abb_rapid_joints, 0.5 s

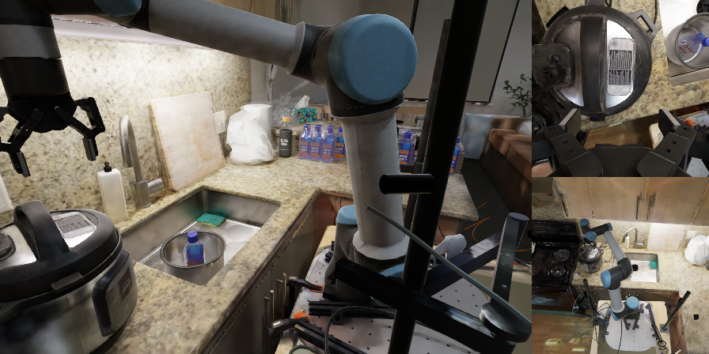R joints -153 -75 62 -75 -90 46, 457 389 511, -1 -1 -100, -32 -95 1, 85. Camera -6 681 661, 33 -87 -37, -93 -36 0
MoveAbsJ [-152.5,-75.3,61.6,-75.4,-90.0,46.3], vmax, fine, tool0;
g_MoveTo 84.8;

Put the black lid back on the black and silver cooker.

MoveAbsJ [-152.5,-75.7,61.7,-75.4,-89.9,46.3], vmax, fine, tool0;
g_MoveTo 85.0;
